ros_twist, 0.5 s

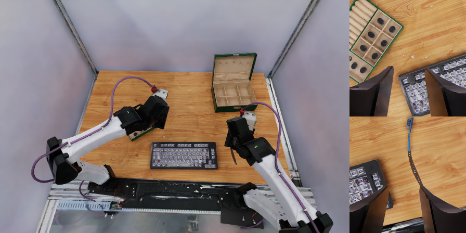R 217 -249 174, 65 -12 -75, -16 -99 1, 45. L 273 98 206, 69 -15 -70, -22 -97 -2, 44. Camera -146 -47 954, 50 9 -86, 13 -99 -3

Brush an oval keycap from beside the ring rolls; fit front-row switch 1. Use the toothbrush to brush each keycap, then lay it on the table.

right_twist: {linear: {x: 0.032, y: -0.028, z: -0.104}, angular: {x: -0.01, y: -0.06, z: 0.15}}
right_gripper: {position: 0.040}
left_twist: {linear: {x: 0.020, y: 0.040, z: -0.039}, angular: {x: -0.04, y: 0.16, z: 0.27}}
left_gripper: {position: 0.026}
